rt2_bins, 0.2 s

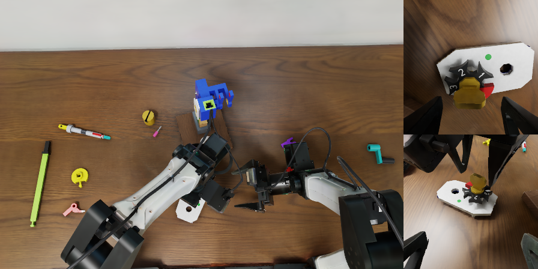R 230 -64 79, -2 93 -38, 100 3 1, 88. L 232 54 77, 0 1 -100, -84 55 1, 54. Camera 50 42 932, 38 -1 -93, -3 -100 0

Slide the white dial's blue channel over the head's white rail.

0 129 130 133 128 131 128 0 130 131 145 123 129 135 101
